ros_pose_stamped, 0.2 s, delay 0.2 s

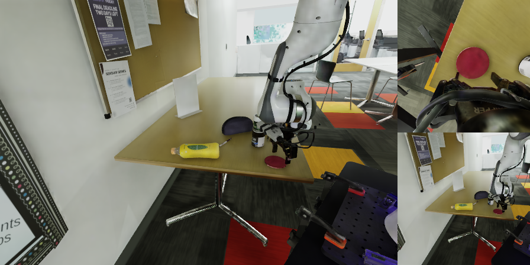R 406 -231 11, 1 -1 -100, 86 -52 1, 90. Camera 140 496 514, 66 -60 -45, -70 -71 -6
pose: {position: {x: 0.4065, y: -0.2309, z: 0.0106}, orientation: {x: 0.871, y: 0.492, z: 0.003, w: 0.006}}
gripper: {position: 0.0902}

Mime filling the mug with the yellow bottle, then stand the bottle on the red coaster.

pose: {position: {x: 0.4441, y: -0.1824, z: 0.0583}, orientation: {x: 0.887, y: 0.461, z: 0.005, w: -0.011}}
